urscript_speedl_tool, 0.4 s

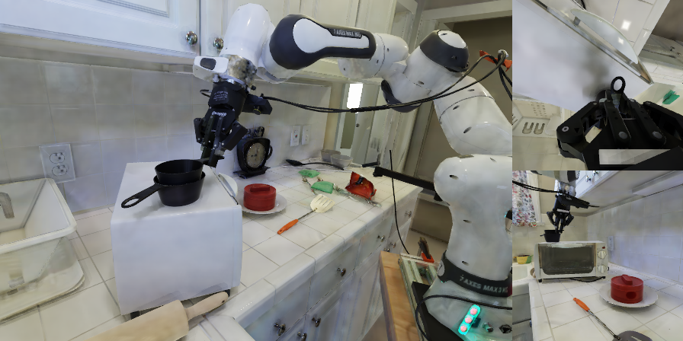R -91 151 533, -22 91 -35, 84 -1 -55, 19. Camera 417, 2 30 95, 100 -6 0

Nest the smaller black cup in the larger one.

speedl(in_tool([0.001, 0.000, 0.003, 0.00, 0.00, 0.00]), a=5)
rq_move(254)
